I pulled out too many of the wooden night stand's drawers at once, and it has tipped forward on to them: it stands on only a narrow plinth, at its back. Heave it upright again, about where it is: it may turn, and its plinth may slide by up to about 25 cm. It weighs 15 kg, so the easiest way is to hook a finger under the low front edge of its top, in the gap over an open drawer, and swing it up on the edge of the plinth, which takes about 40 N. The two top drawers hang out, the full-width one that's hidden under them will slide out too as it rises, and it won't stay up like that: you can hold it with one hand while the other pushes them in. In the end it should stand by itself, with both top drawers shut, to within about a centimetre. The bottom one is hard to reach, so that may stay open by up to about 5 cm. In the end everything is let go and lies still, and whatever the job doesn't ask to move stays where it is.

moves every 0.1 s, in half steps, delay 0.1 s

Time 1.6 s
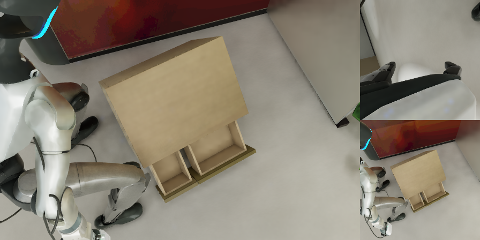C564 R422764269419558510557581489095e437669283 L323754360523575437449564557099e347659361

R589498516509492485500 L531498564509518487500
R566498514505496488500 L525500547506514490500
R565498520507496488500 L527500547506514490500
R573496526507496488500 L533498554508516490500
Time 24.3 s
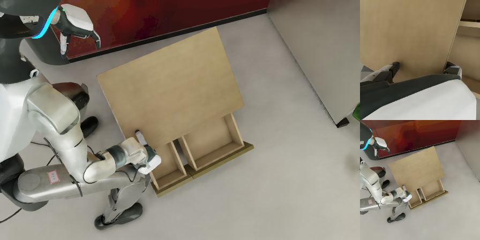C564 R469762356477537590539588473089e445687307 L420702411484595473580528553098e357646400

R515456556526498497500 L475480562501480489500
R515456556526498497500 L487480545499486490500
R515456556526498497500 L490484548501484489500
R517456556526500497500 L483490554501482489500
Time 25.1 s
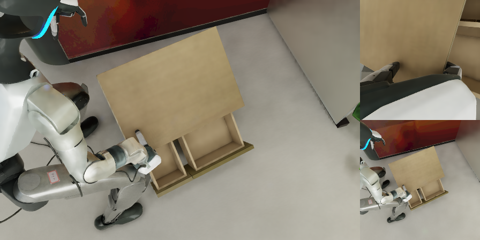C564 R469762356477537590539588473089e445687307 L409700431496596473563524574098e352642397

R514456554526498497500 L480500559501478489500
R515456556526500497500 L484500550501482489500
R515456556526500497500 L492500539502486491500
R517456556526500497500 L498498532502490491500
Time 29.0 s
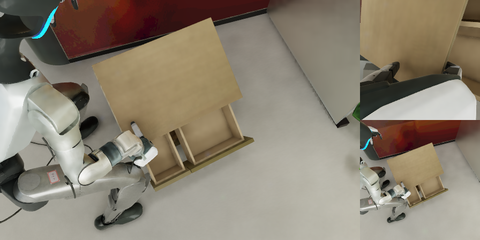C564 R466754361476535590540589476089e442687306 L401702449508597475545518587099e353644398

R511412584536496488500
R511412582536496488500
R509412582536496488500
R508410585536496488500
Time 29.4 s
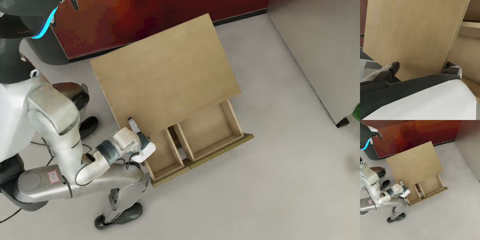C564 R464750363475534591542588478089e441687306 L401702449508597475545518587099e353644398

R505412583536496488500
R503410584538496488500
R503410584538496488500
R501410584538494488500
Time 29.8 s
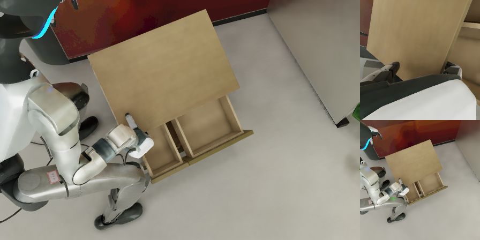C564 R462747366475533591544588480089e439688306 L401702449508597475545518587099e353644398

R499410585538494488500
R499408585538494488500
R497408585538494488500
R494406586540494487500
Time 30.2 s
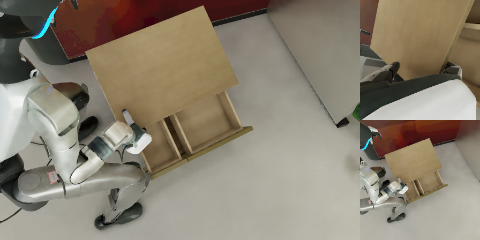C564 R460744369474532591546587482089e437688307 L401702449508597475545518587099e353644398

R492406587540494487500
R490402589540492487500
R490402589540492487500
R488402590542492487500
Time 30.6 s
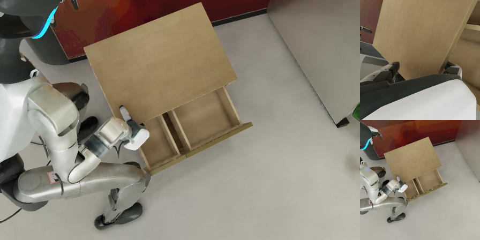C564 R458741371473532591550585484089e435688307 L401702449508597475545518587099e353644398

R488402590542492487500
R486400590543492489500
R484400591543492489500
R483398593545492488500
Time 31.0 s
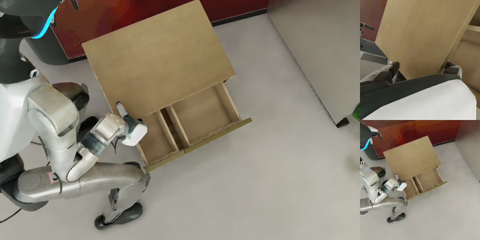C564 R456738374472532590554583487089e433688308 L401702449508597475545518587099e353644398

R483398593545492488500
R483396593545492488500
R481394594547492490500
R480392596547492490500
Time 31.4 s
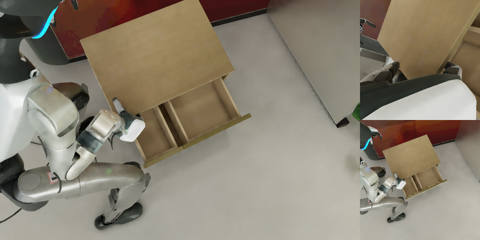C564 R454736376471533590558581490089e432689309 L401702449508597475545518587099e353644398

R480390596549492489500
R478392597547494490500e504504514
R478390599547494490500
R482396591548496494500
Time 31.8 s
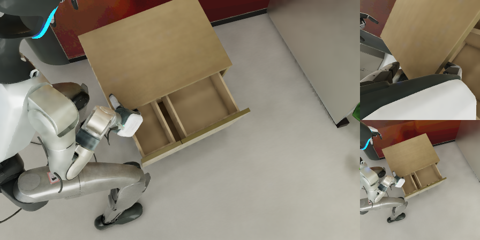C564 R452733379469533589563577493089e431689309 L401702449508597475545518587099e353644398

R482396591548496494500
R483394593548496494500
R479394594546494492500
R475396595544494493500
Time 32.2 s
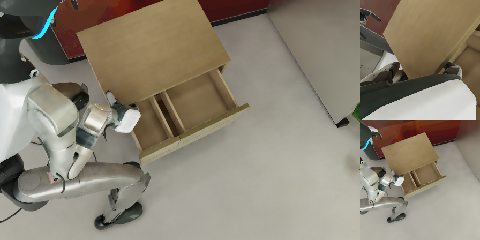C564 R450731382468532589567574497089e432689310 L401702449508597475545518587099e353644398

R473400594542494493500
R472404590540494494500
R472414584535494493500
R472426575531494494500
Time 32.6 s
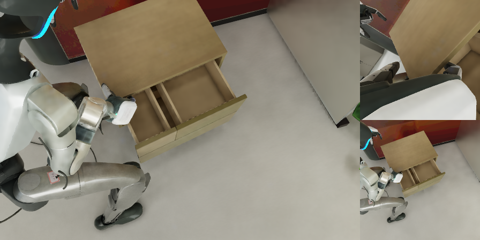C564 R446727388466530589570572503089e431689313 L401702449508597475545518587099e353644398

R477432572529496491500
R481438569524498490500
R484444566522500488500
R487448561520500489500
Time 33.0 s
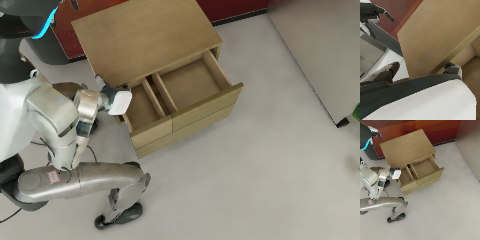C564 R441723396463526589572568510089e430690316 L401702449508597475545518587099e353644398

R495446553522502490500
R503442545523504492500
R509440541523506494500
R511438541523508494500
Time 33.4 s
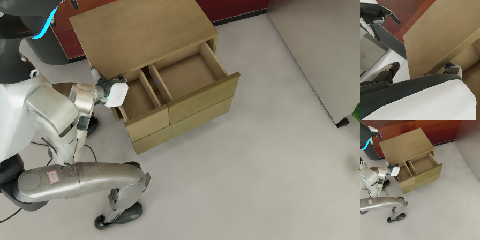C564 R438721401461523589573567515089e429690320 L401702449508597475545518587099e353644398

R509434543523508494500
R510430547526508495500
R511432543526506495500
R513434540526508495500
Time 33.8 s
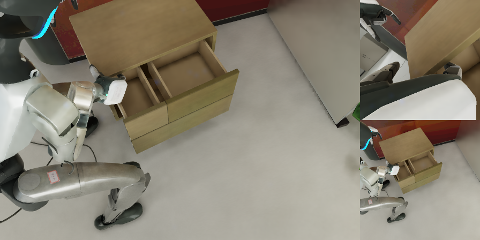C564 R437720403461523589573566515089e429690321 L401702449508597475545518587099e353644398

R513434540526508495500
R513434542526508495500
R513434542526508497500
R513434540526508497500
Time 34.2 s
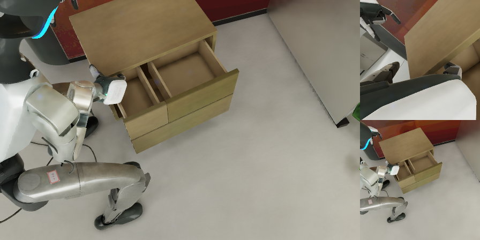C564 R437720403461524589574566515089e429690322 L401702449508597475545518587099e354644398

R513434540526506497500
R514434540526506497500
R514434538526506497500
R514434538526508497500
R516434537526508497500
R516434537526506497500
R514434538526506497500 L508508506496494499500
R514434538526508497500 L516518512491488498500
R516434537526508497500 L518528514487482499500
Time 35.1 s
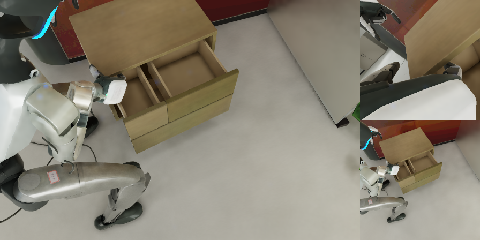C564 R437720403461524589574566515089e429690322 L402702450510596475544518588099e355644399

R516434537526508497500 L511536512486482502500
R514434538526508497500 L504544509488486503500
R513436536526508497500 L500552508489492505500
R514436538524508498500 L495546497489496507500
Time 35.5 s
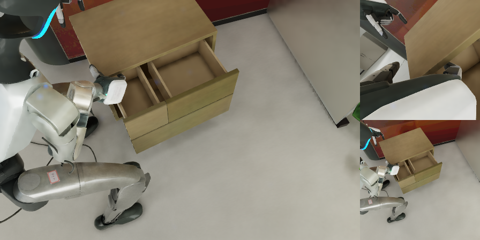C564 R437720403461524589574565515089e429690322 L406707453515594469536524590099e361648401

R512438536524506498500 L493536489491500506500
R512440536525508500500 L492526484495502505500
R512440536527508499500 L495522483495504503500
R512440538527508501500 L495518483495502503500
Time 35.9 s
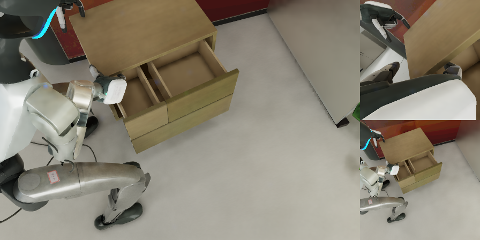C564 R437720403461526588575565515089e429690322 L405713451513593465533529590099e363650402

R513438540527508501500 L496516485495502503500
R513438540527508501500 L490518486495500505500
R511438541527508501500 L488518485495500505500
R513438540527508501500 L483522482494500508500
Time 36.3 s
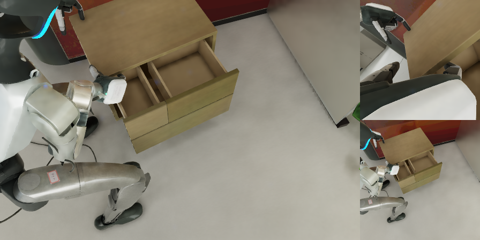C564 R437720403460526588575564515089e429690323 L404714450513592464533530589099e363651401

R513438540528510503500 L480528478492500508500
R513438540528510503500 L478528479490498509500
R513438540530510505500 L475530475490498511500
R514438540530510505500 L474532472488498511500
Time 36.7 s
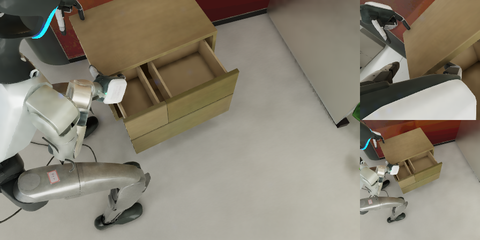C564 R437720403460527588576564515089e429690323 L404714450513593464533530589099e363651401

R514438540530510505500 L472536470488498511500
R514438538530510505500 L468536471487496512500
R516438537530510505500 L469538469487496512500
R515438535530510505500 L464542466485496514500
R515438535530512505500 L462542466485496514500
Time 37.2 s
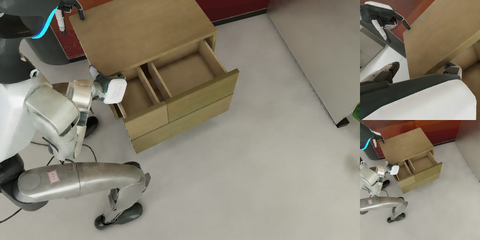C564 R437720403460527587576563515089e429690323 L404714450512593464534530589099e363651401

R515438535528512505500 L462542466485496514500
R516438537530512505500 L465540468487496514500
R515440535528512505500 L465540468487494514500
R516438537530512505500 L465540468487494512500
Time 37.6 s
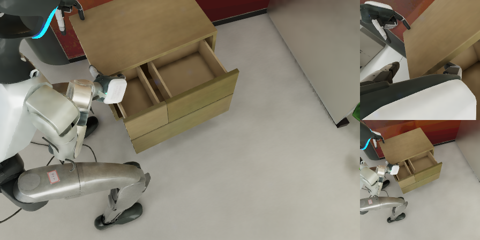C564 R437720403460528587576563515089e429690323 L404714450512593464534530589099e363651401

R516438537530512505500 L465540468487496512500
R514438538530512505500 L465538468487496512500
R514438538530512505500 L467538467487496512500
R514438540530512505500 L467538467487494512500
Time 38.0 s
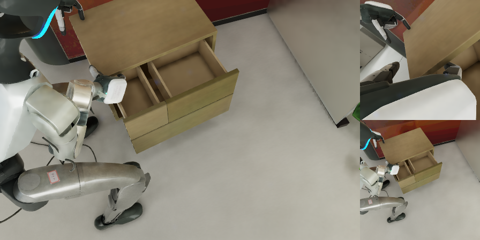C564 R437720403460528587576563515089e429690323 L404714450512593464534530589099e363651401

R514438540530512505500 L467538467487494512500
R514454531528512503500 L467538467487494512500
R516468523525510502500 L467538467485496512500
R524478514523512502500 L467538467485496512500
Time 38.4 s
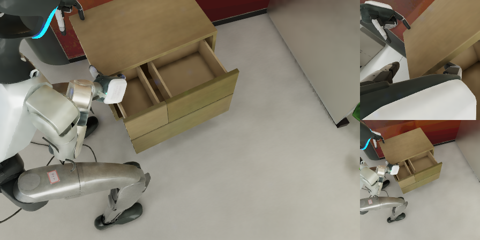C564 R437720403460527587576563516089e429690323 L404715450512593465534529589099e363651401

R530490505517514504500 L465540468485494514500
R541494498511516503500 L465538470487494512500
R545500490505518503500 L465538470487494512500
R556502485501518504500 L465538470487494512500
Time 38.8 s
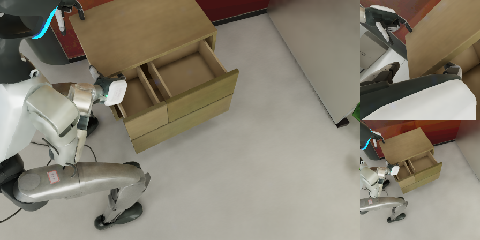C564 R437720403460521589574565518089e430690320 L404715450512593464534530589099e363651401

R568504482499518502500 L465538468487494512500
R574502475496518501507 L465540468487494512500
R577502470494520500507 L467538467487494512500
R576504468493522496500 L467538467487494512500
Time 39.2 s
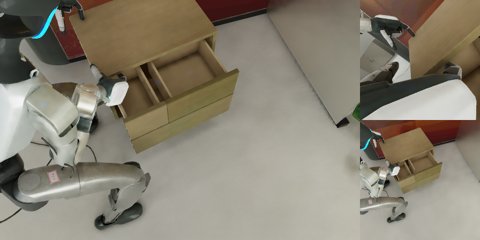C564 R439719402460515590568571519091e430690319 L404715450512593465534530589099e363651401

R570506465490520494500 L467540467485494512500
R572504461490520494500 L467538469487496512500
R561508464490518492500 L463540468485494514500
R569506455488520493500 L465540468487494512500
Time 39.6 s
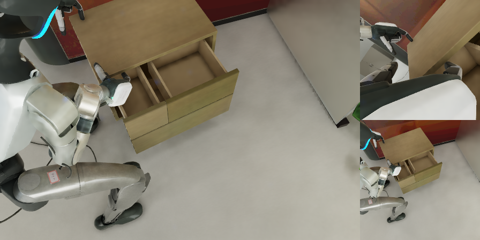C564 R442717402463514592568571517092e430690319 L404715450512593465534530589098e363651401

R564506452489518497500 L465540468487494512500
R550514460488514495500 L465538470487494512500
R503574441466500505500 L467538467485496512500
R488598437456494505500 L467540467485494512500
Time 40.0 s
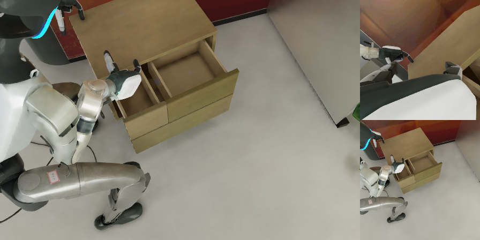C564 R454704404476500597572566518093e430690320 L404715450512593465534530589098e363651401

R490598438458494505500e507498478 L465540468485494512500
R491600440457494503500e508498475 L465538468487494512500
R493598440458494505500 L465540468487494512500
R500500500500500500500 L467538469487494512500
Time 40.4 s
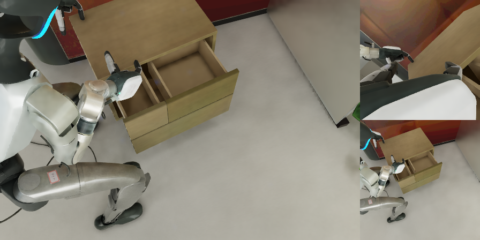C564 R454703403476500597572567518093e431691320 L404715450512593464534530589098e363651401

R500500500 L467538469487494512500
R495526487490498501500 L465540468485494514500
R489586466468496502500 L465538468487494512500
R488600462461496502500 L465540468487494512500
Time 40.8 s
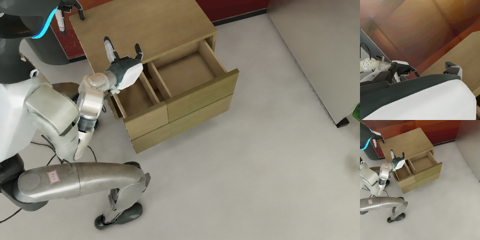C564 R456691408478483596573562527093e432691322 L404715450512593464534530589098e363651401

R486604462459494502500 L467538469487494512500
R486606460457494503500 L467538469487494512500
R487608460457494501500 L465540468485494514500
R491588467465496501500 L465538468487494512500
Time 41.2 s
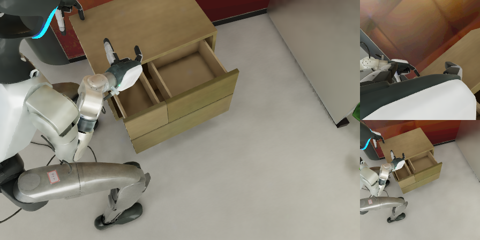C564 R456694407478487597573564525093e431691322 L404715450512593465534530589098e363651401

R492562477475496500500 L465540468487494512500
R492538486484496500500 L467538469487494512500
R494522491490496501500 L467538469487494512500
R497512495 L465540468485494514500
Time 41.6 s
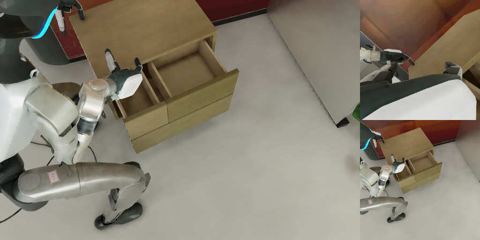C564 R455702404477498597572567519093e431691320 L404715450512593465534529589098e363651401

R498504499 L465538470487494512500
L465540468487494512500
L465538470487494512500
L467538467487496512500
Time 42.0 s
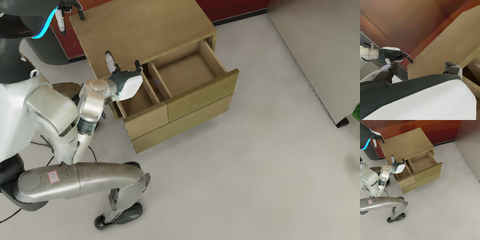C564 R455703403477500597572567517093e432691320 L404715450512593465534530589098e363651401

R511500480496494493500 L464540466485496512500
R527502462492488486500 L465538468487496512500
R541502444490482478500 L467540467485494512500
R550500437490482476500 L467538467487494512500
R537496451493486481500 L465540468487494512500
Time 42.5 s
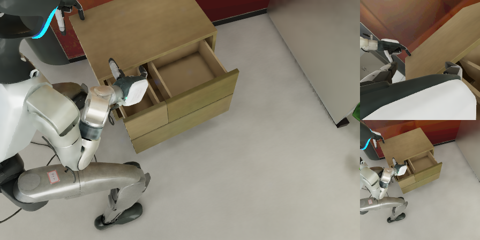C564 R459705396469508595577561520093e438690315 L404715450512593465534530589098e363651401

R541494452493488481500 L465540468487494512500
R550498446492488477500e562458428 L467538469485494512500
R549496450493490479500e559456431 L467538467485494512500
R552490455497490480500 L465540468485494514500
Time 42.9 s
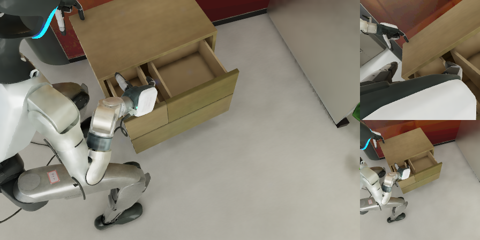C564 R465707386460520589581553524093e447685304 L404715450512593465534530589098e363651401

R558494454494490479500 L465540468487494512500
R565496454493492475500 L465540468487494512500
R573496456495492472500 L467538469487494512500
R579500453494490470500 L467538467487494512500
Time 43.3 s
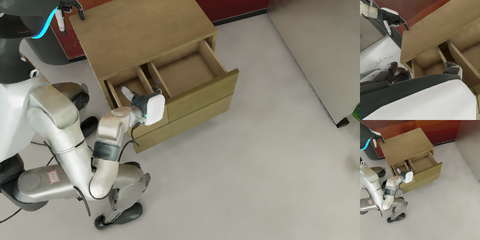C564 R469709378453528584582549529093e454676294 L404715450512593464534530589098e363651401

R577500455496492468500 L465540468487494512500
R579504461496492468500 L465538468487494512500
R578514459495490466500e510466481 L467538467485496512500
R578518457493488467500 L467540467485496512500
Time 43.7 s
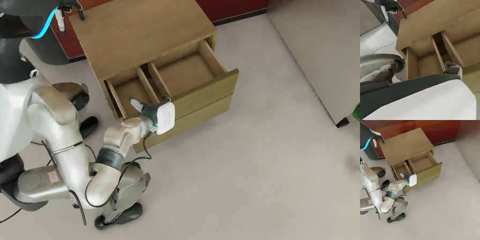C564 R477713370451538578585541534093e455669288 L404715450512593465534529589098e363651401

R572530461494488469500 L465540468485494512500
R570538465492488469500 L465538470487494512500
R560546468491488471500 L465538468487494512500
R542558479492490475500 L465540468487494512500
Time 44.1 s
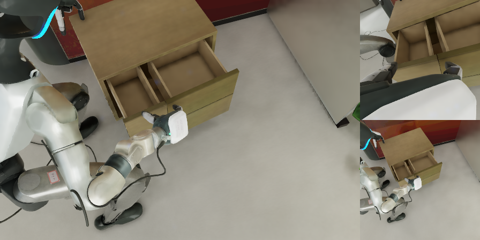C564 R486720363451548573587531539093e457667288 L404715450512593464534530589098e363651401

R533566491494492479500 L467538469487494512500
R524558496494494485500 L467538469487494512500
R508550514493496489500 L465540468485494514500
R496542534496500491500 L465540468487494514500
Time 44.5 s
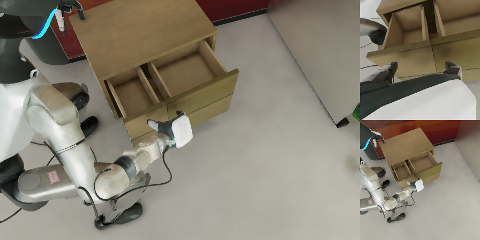C564 R488731364450553569586526543093e457672292 L404715450512593465534530589098e363651401

R499526529497502490500 L465540468487494512500
R498514525496502493500 L465538468487494512500
R500500500500500500500 L467538467487494512500
R500500500500500500500 L467538467485494512500
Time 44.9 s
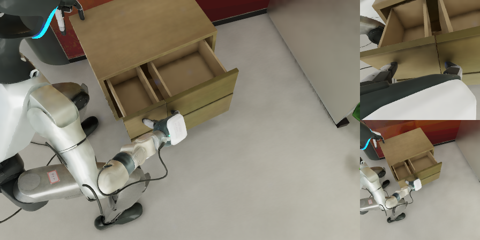C564 R483737368449553567586528543093e457676295 L404715450512593465534530589098e363651401

R505488495 L467538469487494512500
R521488503 L465540468485494512500
R523488502503504495500 L465538470487494512500
R523488500503504495500 L464540466485494512500
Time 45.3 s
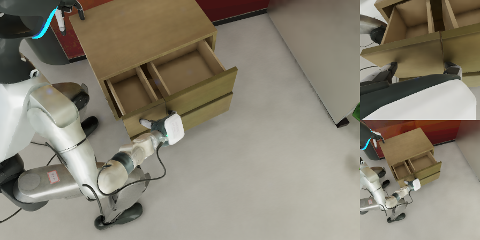C564 R481737368446552566584530545093e457676295 L404715450512593465534530589098e363651401

R532484502502504491500 L465538468487494512500
R540482502501504489500 L465538468487494512500
R545482505501504487500 L467538469487494512500
R548482508500504485500 L467538469487496512500
R542488510499504488500 L465540468487494512500
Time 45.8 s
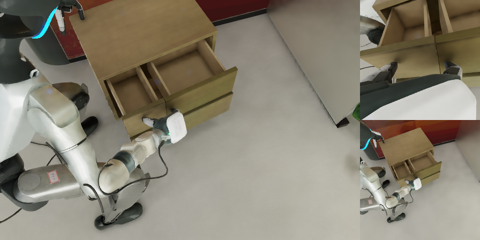C564 R483736369448553567585527545093e457676296 L404715450512593465534529589098e363651401

R536492509497504488500 L465540468485494514500
R525494510497504490500 L467538469487494512500
R515496509498502492500 L462540466485494514500
R508492516500500494500 L465538470487494512500
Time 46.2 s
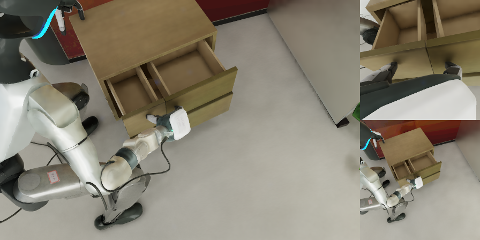C564 R486735371451555567587525543093e458677298 L404715450512593465534530589098e363651401

R504490524502500493500 L467538467487496512500
R495488534 L465538468487494512500
R489486544503498495500 L467538467487494512500
R483486554 L467538469487496512500
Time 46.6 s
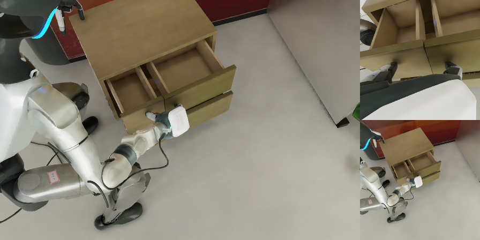C564 R485736374451556567587525542093e458678300 L404715450512593465534529589098e363651401

R480486559505498497500 L467538469487496512500
R476484566505498497500 L465540468485496512500
R473484571505498497500 L465538468485494512500
R472484574505498495500 L465540468485494512500
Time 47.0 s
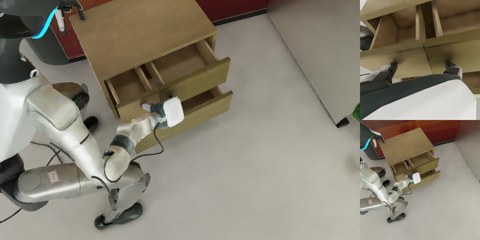C564 R480736383451556567587525543093e458682305 L404715450512593465534529589098e363651401

R472482574505498495500 L465538470487494512500
R473482571505496495500 L465538470487494512500
R473484571505496495500 L465538468487494512500
R473482571507496494500 L465538468487494512500
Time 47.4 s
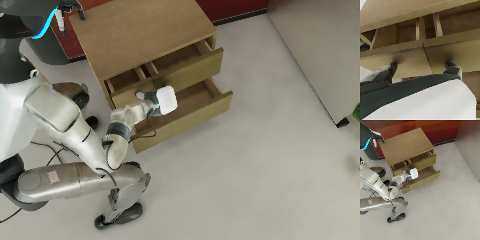C564 R475736394451556566587526543093e456686314 L404715450512593465534530589098e363651401

R474482569507498494500 L467538467487494512500
R479482563507498494500 L467538469487494512500
R480482559505498495500 L467538469487494512500
R484482552507498494500 L465538468485494514500
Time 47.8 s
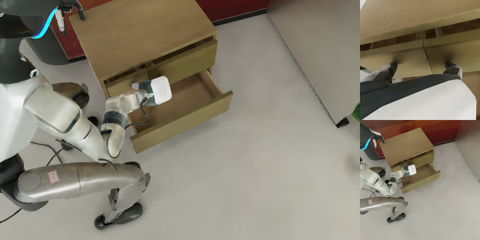C564 R470736403451557566587525543093e454688322 L404715450512593465534529589098e363651401

R489482546507498494500 L465540468485494514500
R492480541507496496500 L465540468487494512500
R495480536507496496500 L465538470487494512500
R492474533509496496500 L467538469487494512500
